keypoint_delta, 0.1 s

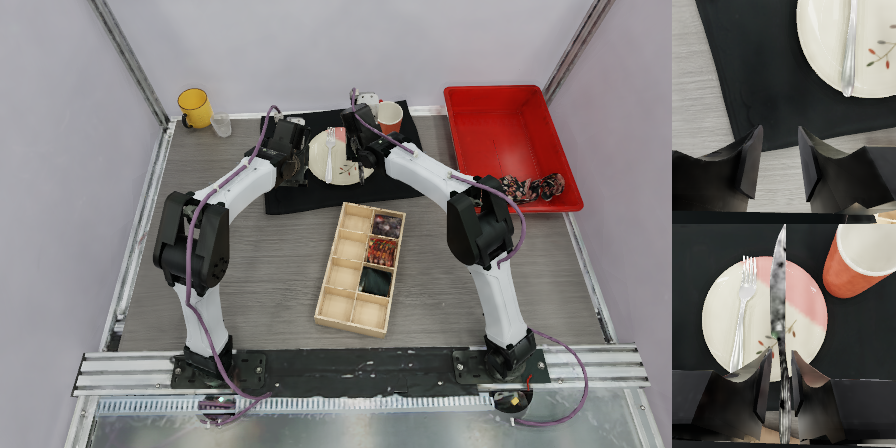R 43 796 670, -9 60 80, 100 3 9, 18. L -125 820 595, 1 77 64, 100 3 -5, 34. Camera 911, -1 87 48, 100 2 0

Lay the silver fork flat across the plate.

R497533525527518491492514487 L476472487511485513502488515
